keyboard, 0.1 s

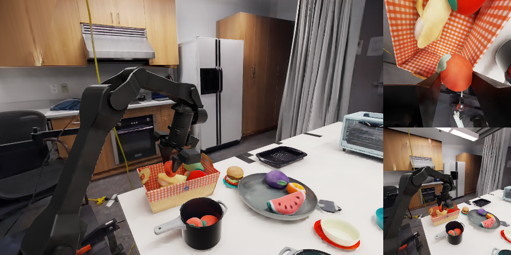R -83 281 556, -30 95 -1, 66 20 -73, 37. Camera 429, -1 26 96, 100 4 0

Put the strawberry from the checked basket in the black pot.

> d18 r1 s20 k2 e1 l2 x37
